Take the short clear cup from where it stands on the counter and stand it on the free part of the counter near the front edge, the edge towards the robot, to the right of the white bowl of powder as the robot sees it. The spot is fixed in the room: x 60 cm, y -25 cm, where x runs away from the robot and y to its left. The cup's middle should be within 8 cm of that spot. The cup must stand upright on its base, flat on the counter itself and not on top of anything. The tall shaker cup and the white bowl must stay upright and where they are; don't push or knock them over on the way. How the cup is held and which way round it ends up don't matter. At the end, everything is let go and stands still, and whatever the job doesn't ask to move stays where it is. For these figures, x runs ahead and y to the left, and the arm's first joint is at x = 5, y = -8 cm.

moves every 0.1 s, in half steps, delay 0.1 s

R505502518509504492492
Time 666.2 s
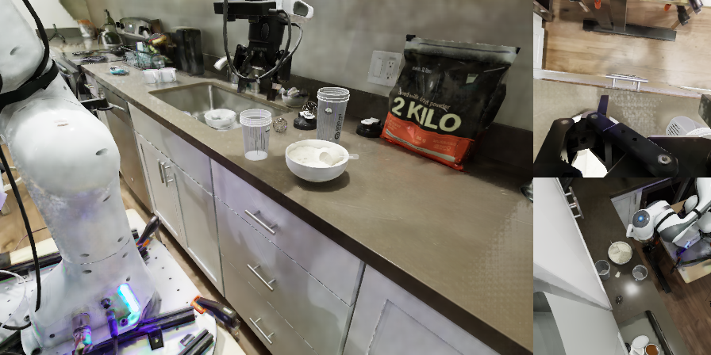C531 R492548414482596478426501567088e423458344

R509504534520508483492
R514508565528512477486
R510510585531514474492
R506512596533516473486
R505516600534516471493
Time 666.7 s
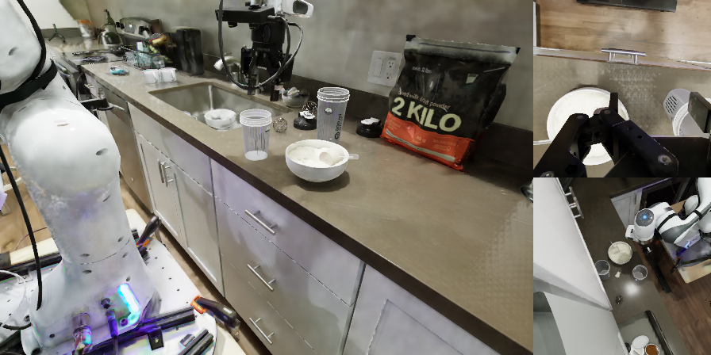C531 R497550426494600493429501570070e421458343

R504520589533516473486
R504524576533516473492
R500526556530514478494
R497526543527512481500
R492522525518510489500
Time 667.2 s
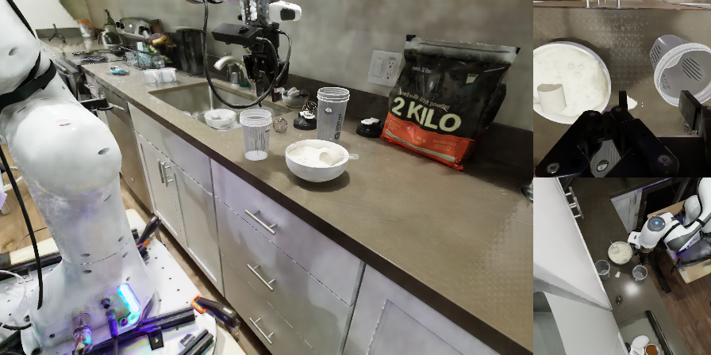C531 R500555441511599511434499575056e420459344

R492520514512508493500
R490510505507506498500
R489502503504504499500
R489498501
R491496503
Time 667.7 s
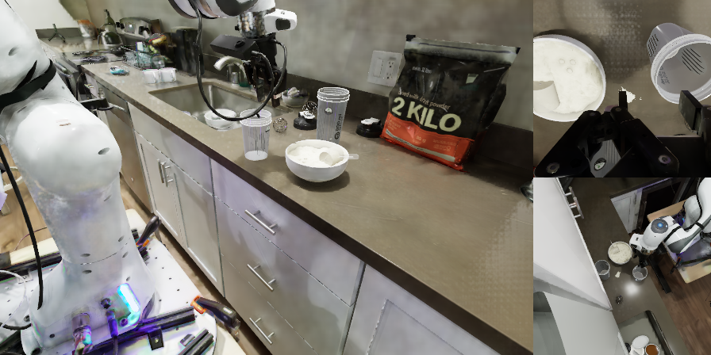C531 R500558442513598514435498576056e420459344

R491496503
R491496503
R491496502
R492496500
R494498498
R497498497
hold
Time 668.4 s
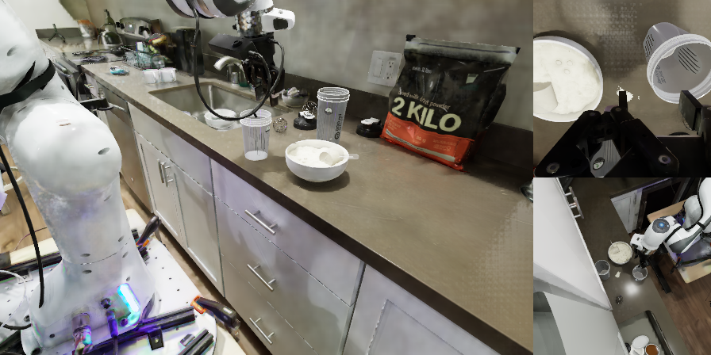C531 R499557442514598515436497577056e419459343

hold
hold
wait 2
R501520504
R498540506
R497564510
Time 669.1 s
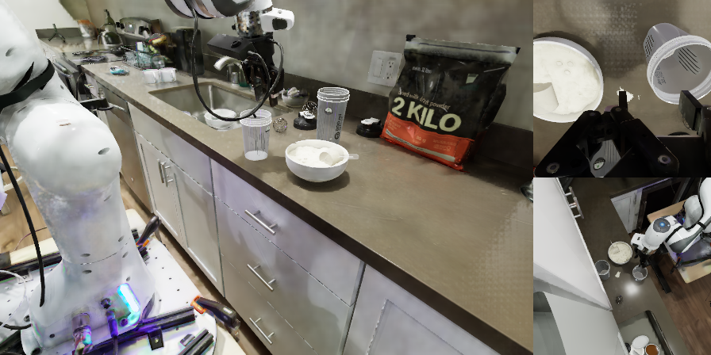C531 R499558442514598516436497577056e419459343

R496584513
R495584515
R498580514
R500562513499498502480
R503546511498498501480
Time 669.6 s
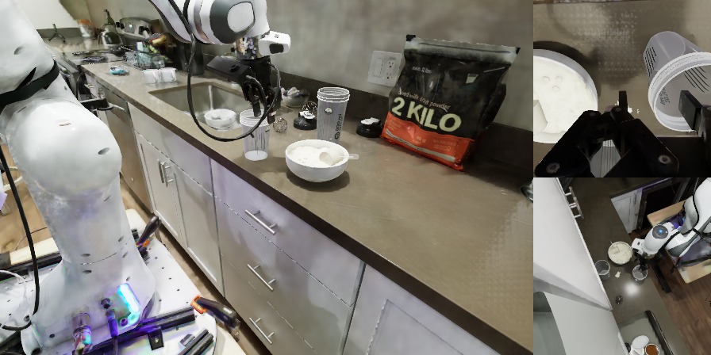C531 R497571443514598516436496577053e423458347

R503528509498498499460
R503516509498498499460
R504510507498498499465
R505508506498500499475
R505508506498500499484
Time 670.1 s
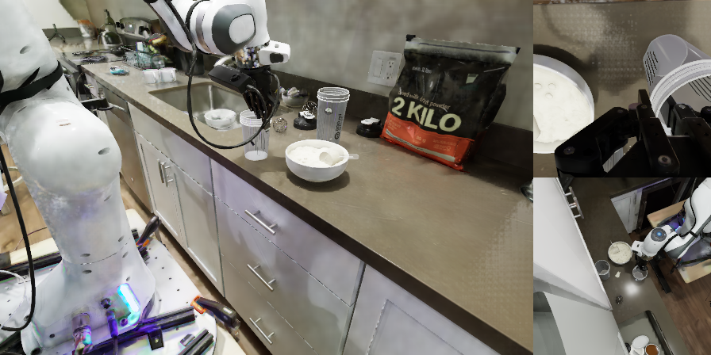C531 R497574444513598516436496577007e425458349

R505508506498500499493
R505490506498498499495
R505470506498498499495
R503442503498498499495
R504414501
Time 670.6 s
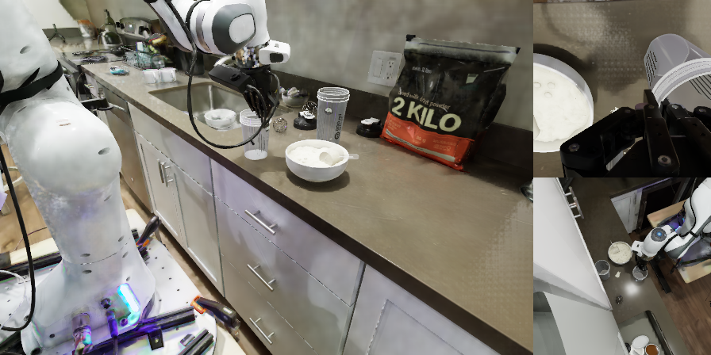C531 R497573445514598517436496577006e424458348

R501404498
R500406494
R499432489
R497458489
R498476487
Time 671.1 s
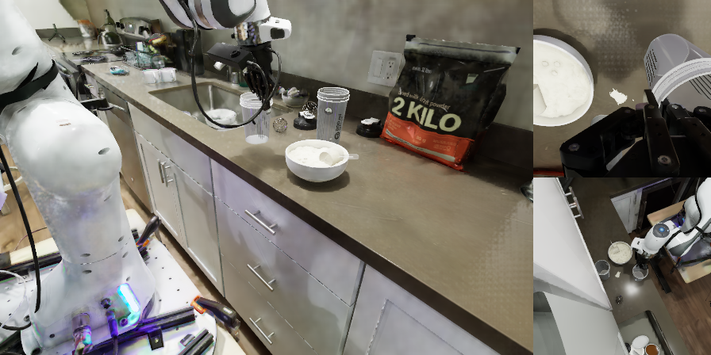C531 R498561446515597517436496577006e421458346

R497484489
R499486489
R499486489
R500486492
R502488494
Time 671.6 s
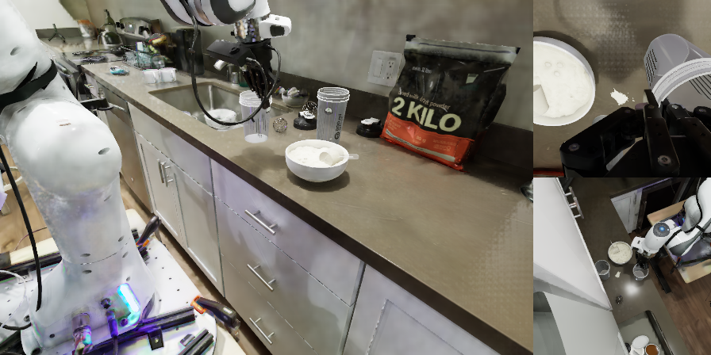C531 R498560445514598516436496577006e420459345

R501492496
hold
hold
hold
hold
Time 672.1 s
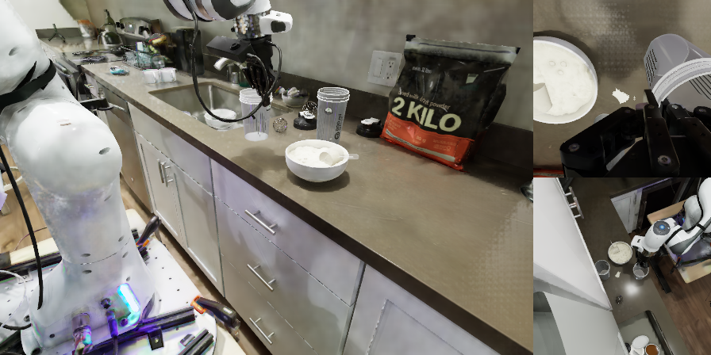C531 R498559444513598516436497577006e420459344

R511480491
R523458480
R549426456
R572404436
R595404416
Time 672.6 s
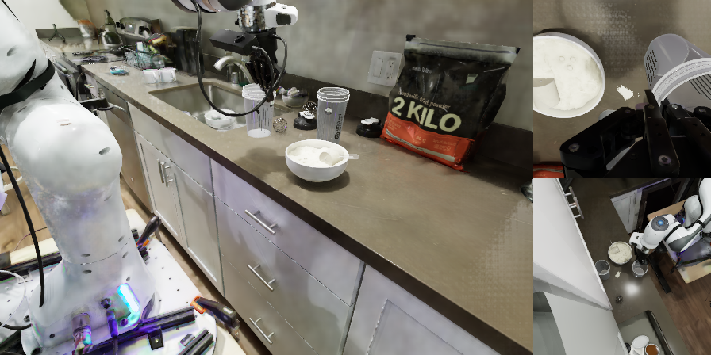C531 R502551440513598516435496576006e419459342

R609414401
R618438394
R623458391
R627476392
R629488393
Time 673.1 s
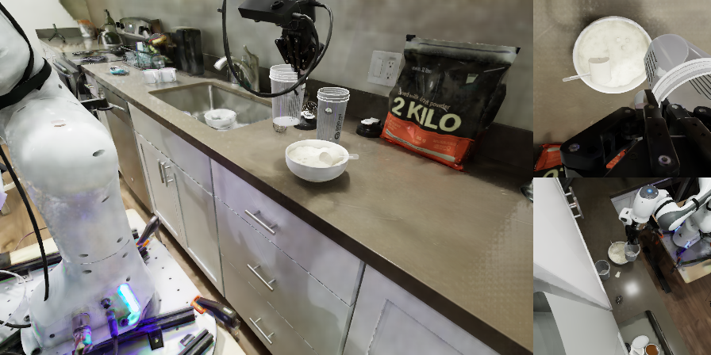C531 R523538420513598518436495576006e419459338

R634498394
R638504396
R640510396494502500495
R642512397494502500495
R639520400
